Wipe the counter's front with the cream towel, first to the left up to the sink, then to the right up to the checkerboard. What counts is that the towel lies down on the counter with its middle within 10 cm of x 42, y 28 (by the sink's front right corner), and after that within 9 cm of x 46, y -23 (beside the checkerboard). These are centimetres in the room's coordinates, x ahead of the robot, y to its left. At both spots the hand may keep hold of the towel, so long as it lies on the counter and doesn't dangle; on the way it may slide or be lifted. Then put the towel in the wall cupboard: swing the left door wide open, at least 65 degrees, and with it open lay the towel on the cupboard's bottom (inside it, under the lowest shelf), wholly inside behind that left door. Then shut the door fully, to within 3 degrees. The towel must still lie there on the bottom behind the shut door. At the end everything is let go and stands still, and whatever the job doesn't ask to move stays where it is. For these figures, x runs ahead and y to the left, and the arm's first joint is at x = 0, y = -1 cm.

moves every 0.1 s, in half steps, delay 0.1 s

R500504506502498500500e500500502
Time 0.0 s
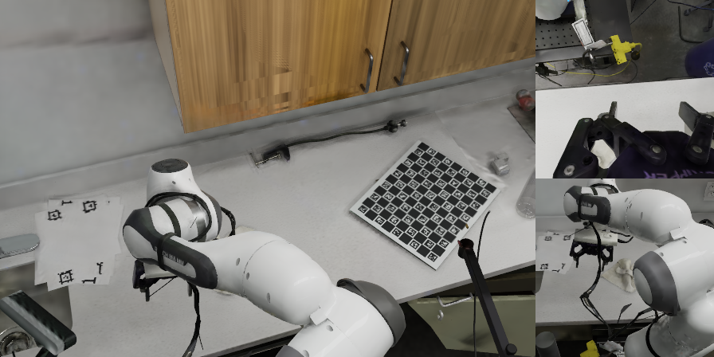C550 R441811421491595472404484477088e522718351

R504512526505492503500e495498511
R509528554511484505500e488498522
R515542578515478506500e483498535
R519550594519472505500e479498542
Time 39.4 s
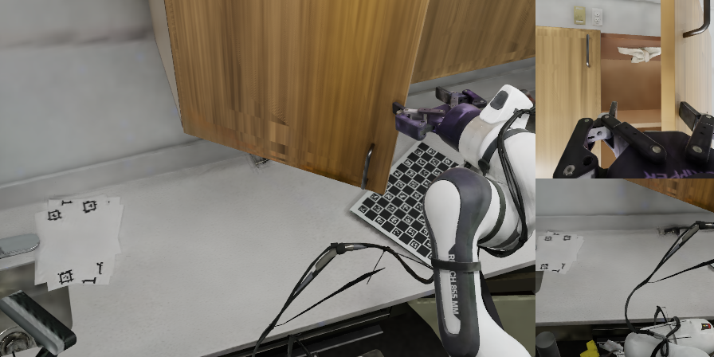C550 R562695462459532586410499457088e561745313

R538510617495516497500
R533508614495518497500
R525508605494520499500
R519508602496518499500
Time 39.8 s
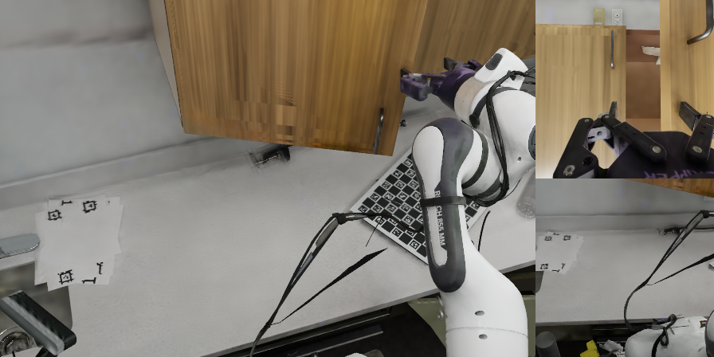C550 R569697486470536588405500468088e559734329

R511508594496516499500
R506506588496516499500
R502504581498514500500
R497504576498514501500
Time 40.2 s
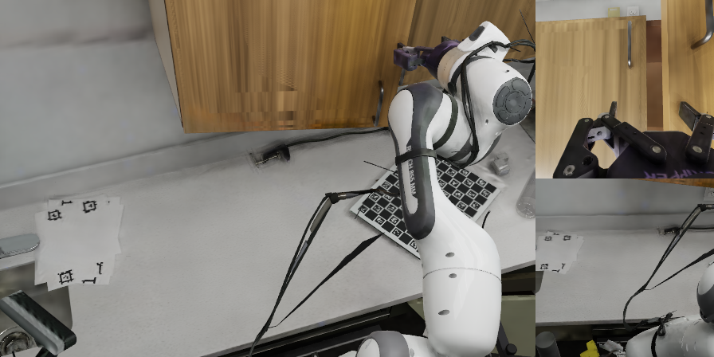C550 R571699506482539590402500480088e553726344

R496506565498512501500
R495504559498512500500
R493502552498510500500
R494504546498508501500
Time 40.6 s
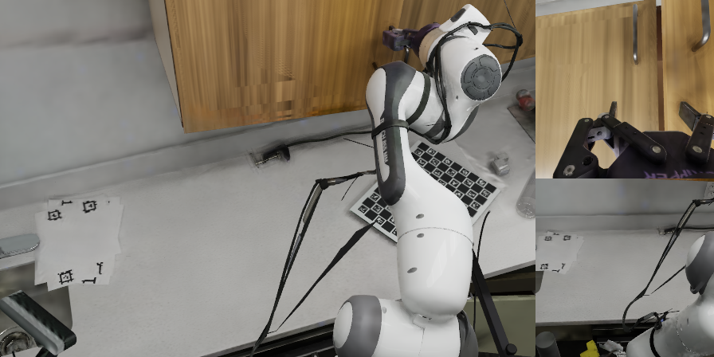C550 R570701519490541591401500489088e547722356

R494502538498506501500
R496502530498506500500
R498500524
R497500520500504502500
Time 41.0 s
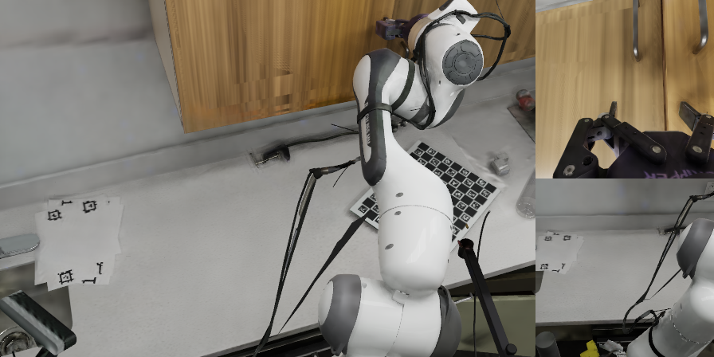C550 R568702527494542590400500493088e542720363

R499500510
hold
hold
hold
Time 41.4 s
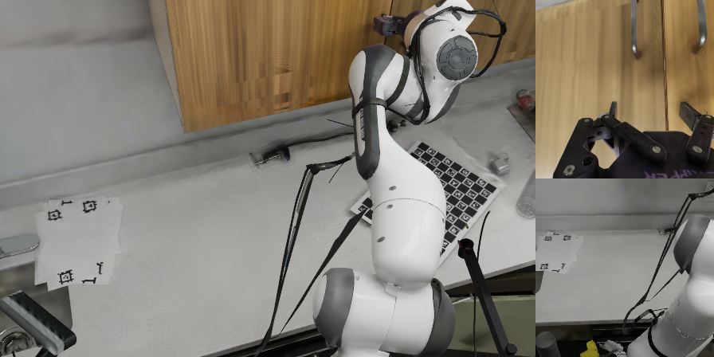C550 R568702529495542590400500495088e541720364

hold
R505500479
R508500459
R514502421
R515504399
R512504412
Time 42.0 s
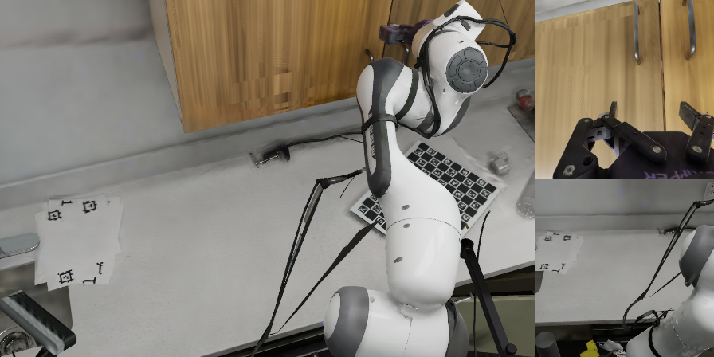C550 R570701518495542591400499494088e545721356

R509506438
R503506480
R497504497
hold
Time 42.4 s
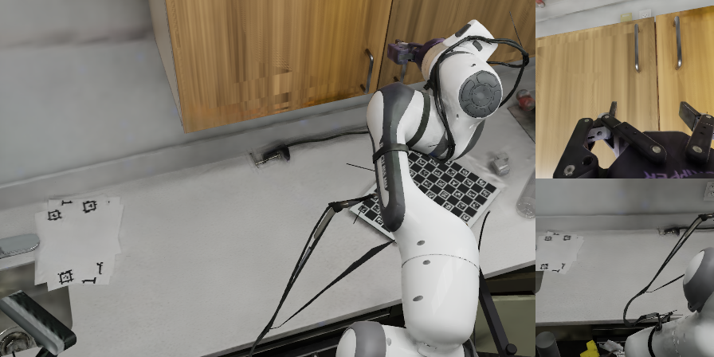C550 R572702507494542590400499494088e548723344

hold
hold
hold
hold
hold
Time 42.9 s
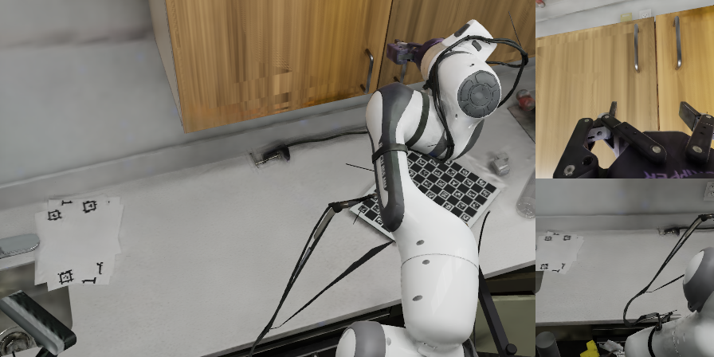C550 R572702507495542590400499494088e548723345

hold
hold
hold
hold
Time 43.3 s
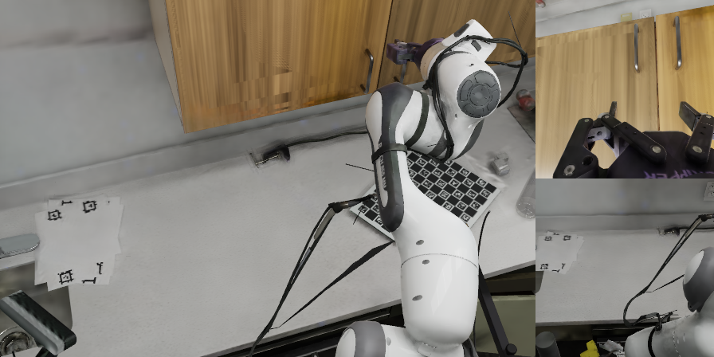C550 R572702507495542590400499495088e548723345

hold
hold
hold
hold
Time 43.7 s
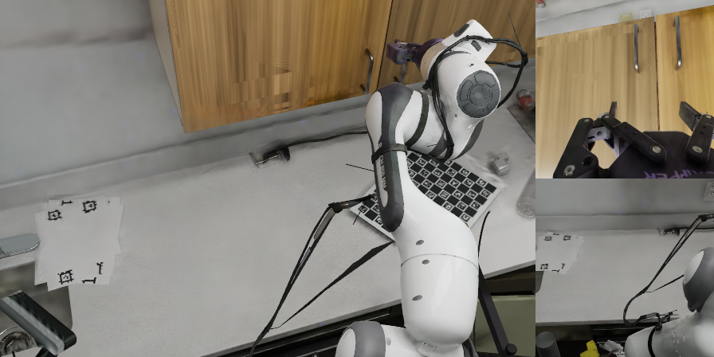C550 R572702507495542590400499495088e548723345

done
